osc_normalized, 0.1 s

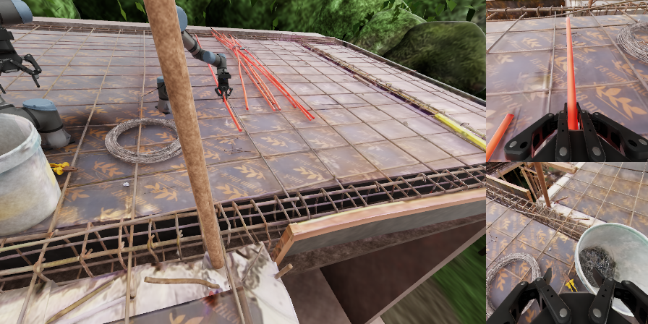R 371 -404 426, 49 2 -87, 0 -100 -2, 88. L 265 646 88, 54 -33 -78, -52 -85 0, 21. Camera 1401 -472 796, -49 61 -62, 72 68 10

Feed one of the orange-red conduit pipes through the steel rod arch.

[0.000, 0.000, 0.000, 0.000, 0.000, 0.000, -1.00, 0.027, -0.023, -0.001, 0.000, 0.000, 0.000, 1.00]
